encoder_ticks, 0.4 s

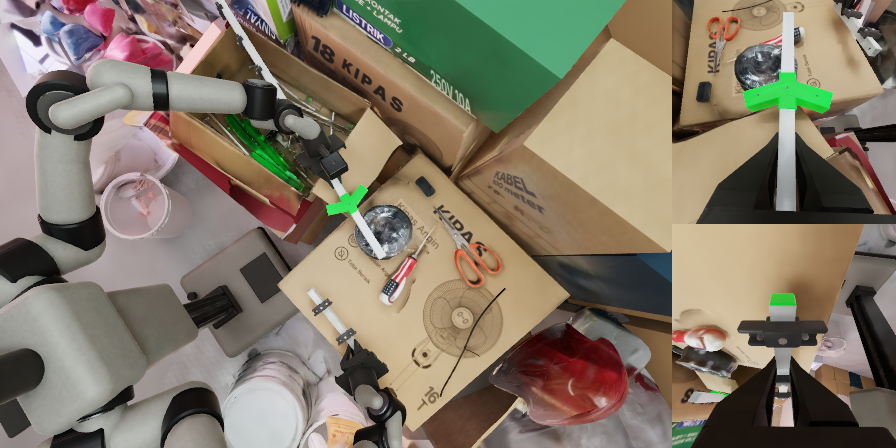R joints 24 162 -6 -123 -131 44 16, 340 -313 100, 15 47 -87, -98 -4 -19, 15. L joints 51 165 64 -91 94 -4 -55, 521 29 157, -4 -71 -70, -100 5 1, 17. Camera 422 -115 904, 6 8 -99, 82 -57 0
2321,3886,1985,647,557,2553,2228,15,2628,3926,2773,1016,3120,2007,1422,17

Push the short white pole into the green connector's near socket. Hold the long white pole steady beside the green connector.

2316,3887,1983,643,557,2552,2223,0,2628,3926,2773,1016,3120,2007,1422,0
